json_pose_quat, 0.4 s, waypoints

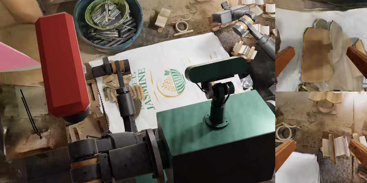R 656 -330 163, 62 8 -78, 12 -99 0, 72. L 535 267 67, 43 0 -90, 3 -100 1, 72. Camera -146 279 1524, 34 -8 -94, -23 -97 0
{"right": {"position": [0.656, -0.330, 0.163], "rotation": [0.022, -0.943, -0.055, -0.329], "gripper": 0.072}, "left": {"position": [0.535, 0.267, 0.067], "rotation": [0.003, 0.976, 0.015, 0.219], "gripper": 0.072}}

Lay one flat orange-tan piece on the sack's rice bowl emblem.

{"left": {"position": [0.536, 0.269, 0.047], "rotation": [0.000, 0.976, 0.014, 0.218]}}
